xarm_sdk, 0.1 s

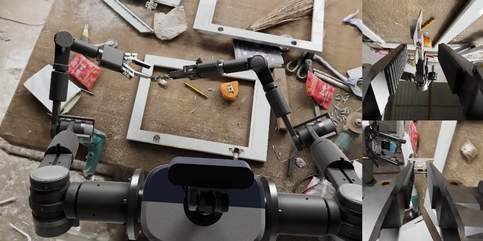R 532 109 143, -2 92 -39, 10 -38 -92, 16. L 540 225 150, -5 -86 -50, 100 -2 -7, 39. Camera -41 46 1296, 31 2 -95, 6 -100 0
right.set_servo_cartesian([532.4, 108.8, 143.0, -112.9, -4.6, 3.2])
right.set_gripper_position(185)
left.set_servo_cartesian([540.4, 225.4, 150.3, -171.8, 59.5, 95.9])
left.set_gripper_position(445)

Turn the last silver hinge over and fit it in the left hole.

right.set_servo_cartesian([532.0, 108.8, 143.2, -116.3, -26.7, 13.8])
right.set_gripper_position(0)
left.set_servo_cartesian([540.4, 225.4, 150.3, -171.7, 59.5, 96.1])
left.set_gripper_position(468)
